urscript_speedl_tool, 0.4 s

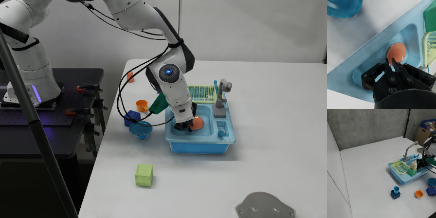R 105 784 948, 25 91 33, 55 -42 73, 19. Camera 846, 0 59 81, 100 0 0

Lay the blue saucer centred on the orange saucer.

speedl(in_tool([-0.001, -0.002, 0.000, 0.00, 0.00, 0.00]), a=5)
rq_move(196)
